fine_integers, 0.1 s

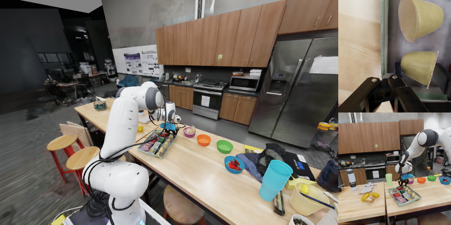R 617 134 17, 0 -1 -100, -12 99 -1, 47. Camera -127 -335 701, 75 49 -44, 52 -85 -5
61663,13389,1728,1877,-31312,128,4717

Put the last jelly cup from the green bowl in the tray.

61399,12781,8120,1875,-31273,43,4700
